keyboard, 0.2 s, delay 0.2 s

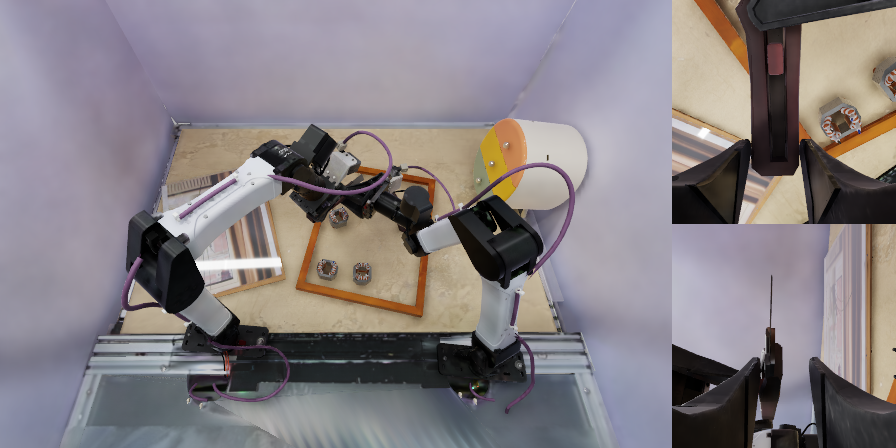R 22 701 477, -81 2 58, 4 100 2, 35. L -44 677 412, 29 91 28, 68 1 -73, 36. Camera 856, 0 88 48, 100 0 0

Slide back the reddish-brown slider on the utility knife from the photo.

R> a6 f1 s6 x7 L> x36
